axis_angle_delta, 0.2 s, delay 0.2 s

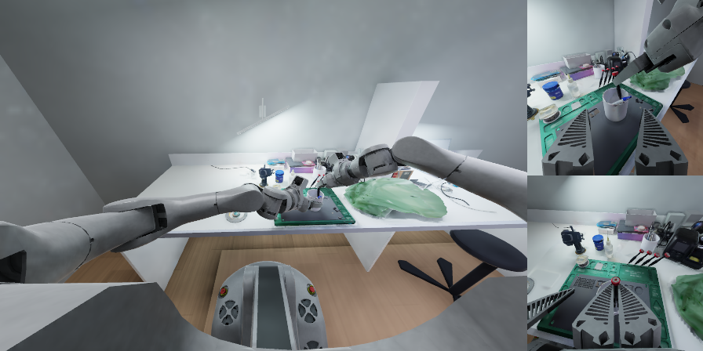R 378 -264 159, 67 14 -72, 20 -98 0, 7. L 316 -196 127, 64 -58 -50, -67 -74 0, 117. Base. Camera -236 28 577, 87 -1 -50, -2 -100 0

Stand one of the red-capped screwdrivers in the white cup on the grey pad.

right position: 0.1 -0.2 -0.5; rotation: 0.01 -0.97 -0.23 0.8; gripper: 0.0
left position: 0.0 0.0 0.0; rotation: -0.21 -0.94 -0.27 0.1; gripper: 11.8
base: 0.0 0.0 0.0
